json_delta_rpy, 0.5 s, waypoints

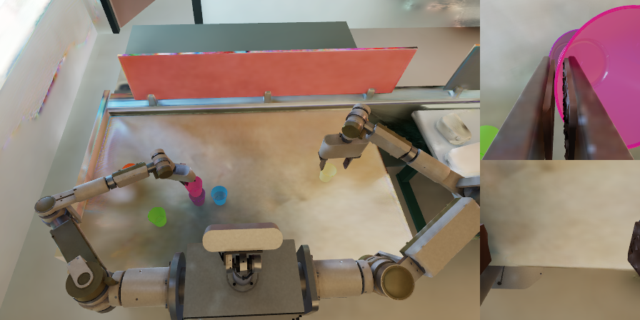R 423 -371 402, 0 -1 -100, 3 -100 1, 84. L 491 226 187, 15 -18 -97, -27 -95 13, 4. Camera -141 16 1335, 54 -3 -84, -4 -100 1

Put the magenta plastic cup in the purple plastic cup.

{"right": {"position": {"x": -0.1, "y": -0.2, "z": 0.0}, "rotation": {"roll": 0.0, "pitch": 0.0, "yaw": 0.1}}, "left": {"position": {"x": 0.4, "y": -1.4, "z": -60.0}, "rotation": {"roll": 0.0, "pitch": 0.0, "yaw": 0.1}, "grip": 0.00}}
